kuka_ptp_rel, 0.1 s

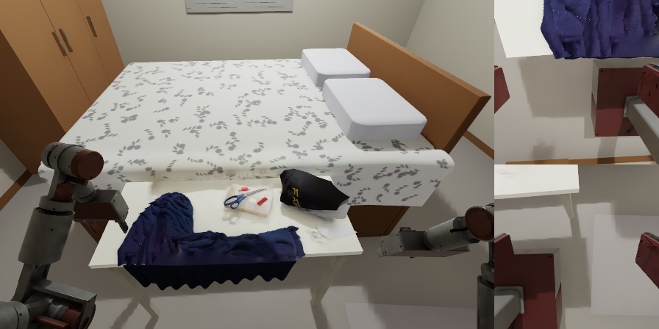R joints 113 -69 -82 -117 24 124 4, 391 -427 198, 30 0 -95, -2 -100 -1, 84. L joints -115 -86 105 -109 -12 131 -19, 471 429 208, 1 1 -100, -1 -100 -1, 84. Torso joints 112. Base. Head 0 43. Camera 61 0 846, 74 0 -67, 0 -100 -1

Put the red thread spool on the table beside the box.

SET_base({forward 4.9, left -0.1, turn_left 0.00})
